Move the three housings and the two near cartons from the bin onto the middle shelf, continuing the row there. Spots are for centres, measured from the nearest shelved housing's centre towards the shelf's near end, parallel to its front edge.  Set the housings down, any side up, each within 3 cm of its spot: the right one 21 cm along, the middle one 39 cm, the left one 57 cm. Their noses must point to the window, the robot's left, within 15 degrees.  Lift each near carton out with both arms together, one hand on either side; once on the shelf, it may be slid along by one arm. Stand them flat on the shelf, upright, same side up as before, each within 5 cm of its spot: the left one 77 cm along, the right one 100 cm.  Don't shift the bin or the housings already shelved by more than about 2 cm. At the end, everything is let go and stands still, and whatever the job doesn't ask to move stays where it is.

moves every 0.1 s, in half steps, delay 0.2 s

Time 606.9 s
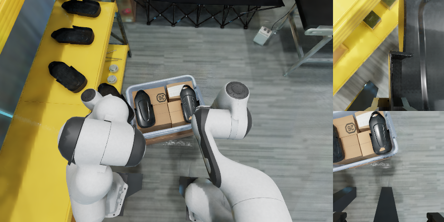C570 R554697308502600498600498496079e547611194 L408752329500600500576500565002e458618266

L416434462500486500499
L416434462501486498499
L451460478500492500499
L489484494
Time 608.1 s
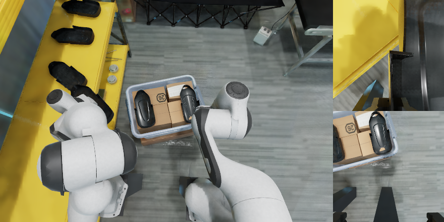C570 R554697308502600498600498496079e547611194 L388737320500600500568500574002e454613258

L474508488500490497499
L448518476500478500499
L437524470500476500499
L445524476500478500499
L445522476500478500499
L442520477500478500499
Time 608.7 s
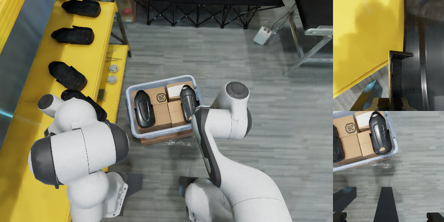C570 R554697308502600498600498496079e547611194 L377740314500600500554500584002e447613263

L444520478500478500499
L444522478500478500499
L446522479500478500499
L442522477500478500499
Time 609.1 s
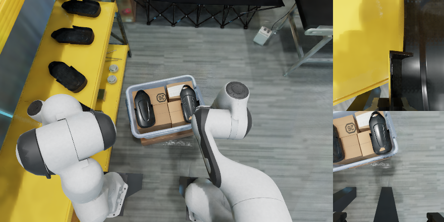C570 R554697308502600498600498496079e547611194 L364744309500600500539500592002e439614270

L441522478500478503499
L444522478499478502499
L444522478500478500499
L441520478501478498499
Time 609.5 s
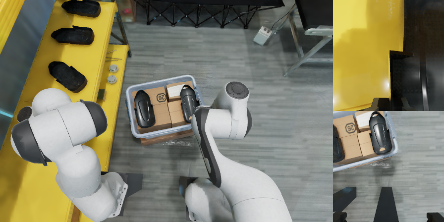C570 R554697308502600498600498496079e547611194 L352749303500600500523500597002e431618278

L442520477500478500499
L444524478500482500499
L443528480500486500499
L458522486500492500499
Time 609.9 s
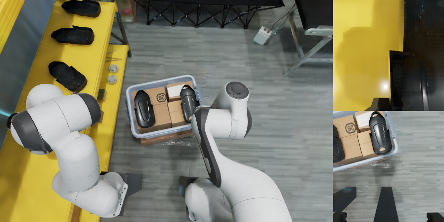C570 R554697308502600498600498496079e547611194 L340753297500600500507500600002e424623286

L474536495
L490554507
L486570502
L479564502
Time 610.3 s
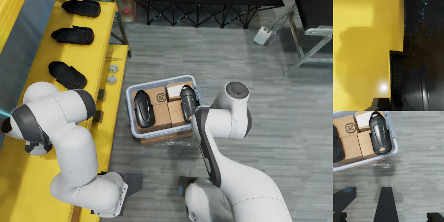C570 R554697308502600498600498496079e547611194 L334760295501600500503500600002e417630293

L486550505
L495546504
L500528503502500501527
L499508502502500501527
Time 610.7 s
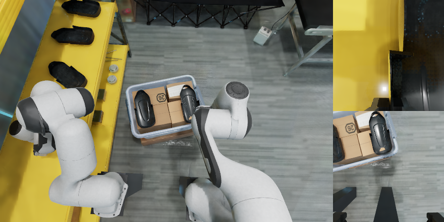C570 R554697308502600498600498496079e547611194 L332772295501600500503500600002e412638299

L499496502500500500522
hold
hold
hold
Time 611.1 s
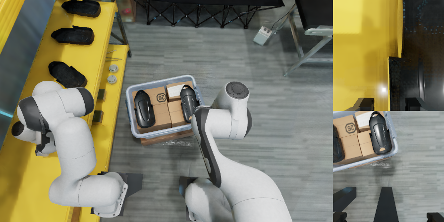C570 R554697308502600498600498496079e547611194 L331773295500600500503500600029e411640300

hold
hold
L502454501
L502410501
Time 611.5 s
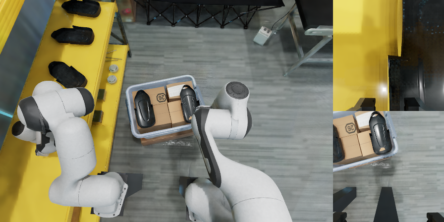C570 R554697308502600498600498496079e547611194 L331773296500600500503500600029e413637298

L504384521
L508398536
L501448528
L501486508
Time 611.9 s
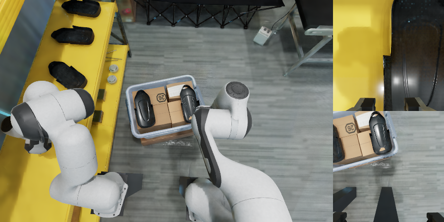C570 R554697308502600498600498496079e547611194 L331754300500600501503499600029e418629292

L497506490
L497502498
L499500504
hold
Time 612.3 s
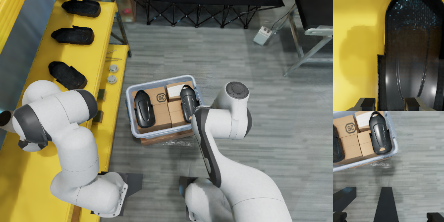C570 R554697308502600498600498496079e547611194 L332752301500600500503500600029e421627290

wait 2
L502504517499504502500e504504505
L513510565495516504500e517516518
L540524633488534506500e535534534
L582544694481548508500e556554549
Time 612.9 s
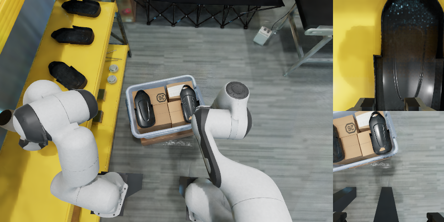C570 R554697308502600498600498496079e547611194 L333752306500600499509501600029e424629292

L636568732479556512500e570570553
L698590746480564513500e580582550
L629558642490536507500e547550528
L668570629494536505500e550556523
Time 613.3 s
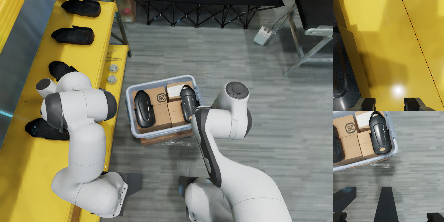C570 R554697308502600498600498496079e547611194 L362766352490599488551516585029e435640300

L758596639494560501500e560568517
L735580627499542502500e560560513
L755596574499538504500e578578509
L791592546500552493500e553570502
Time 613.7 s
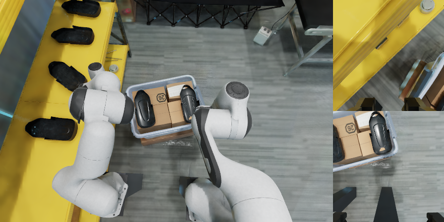C570 R554697308502600498600498496079e547611194 L413784379483598489574520564029e449653304

L762566547504534491500e543554500
L763576493504528495500e570572487
L764564468504538485500e547564488
L729536482504524485500e532546491
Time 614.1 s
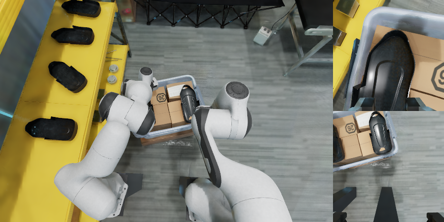C570 R554697308502600498600498496079e547611194 L461800382484599494590516539029e464668303

L699536455505516494500e550552477
L674526451504520485500e527544488
L711518439503518482500e530548483
L625512454503508492500e530532480
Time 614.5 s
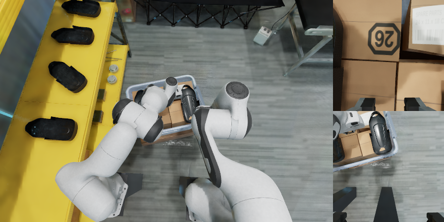C570 R554697308502600498600498496079e547611194 L513808373497600499598503521029e472677299

L525502496e503510500
L488494516
L496494505
L508494496
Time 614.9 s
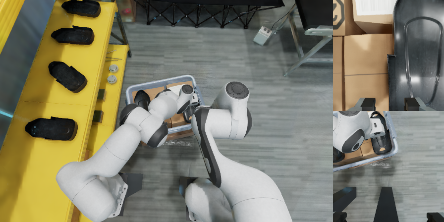C570 R554697308502600498600498496079e547611194 L527810368500600500598500518029e476682297

L503494500
L496496505
hold
hold
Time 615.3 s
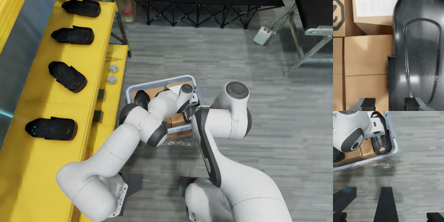C570 R554697308502600498600498496079e547611194 L528809368500600500598500518029e476682297

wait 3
L503530500
L505556496
L505554496
L504540501
